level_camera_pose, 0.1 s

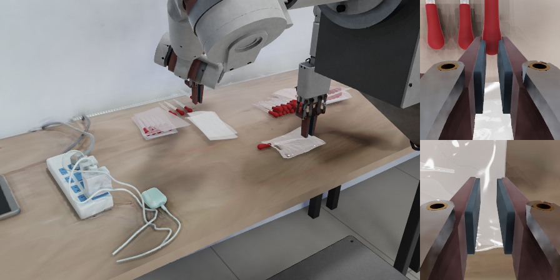R 259 540 970, -1 100 -1, 86 1 51, 12. L -42 523 1146, -6 100 7, 85 1 52, 8. Camera 569, 0 50 86, 100 1 0
R565635493499600499586501551012 L490631537494600507585501552008

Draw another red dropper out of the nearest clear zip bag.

R565635493500600499586501551012 L490631537495600507585501553004
